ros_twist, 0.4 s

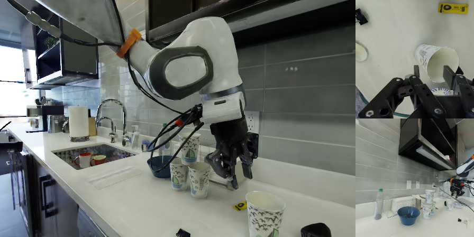R 496 -280 174, 30 -9 -95, 89 -34 31, 41. Camera 104 -437 348, 74 67 -8, 67 -74 0

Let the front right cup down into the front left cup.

twist: {linear: {x: -0.006, y: -0.019, z: -0.018}, angular: {x: 0.00, y: -0.01, z: -0.04}}
gripper: {position: 0.040}
